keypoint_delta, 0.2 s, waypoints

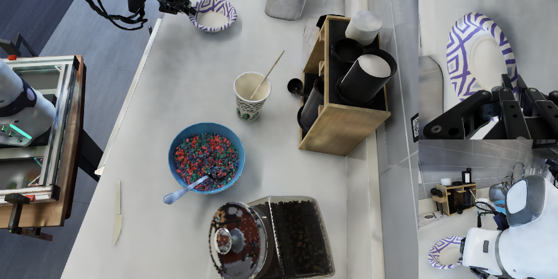R -66 617 759, 73 67 -10, -67 74 7, 11. Camera 651, -1 90 45, 100 1 0

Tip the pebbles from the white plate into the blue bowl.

R512503507494506500508490499
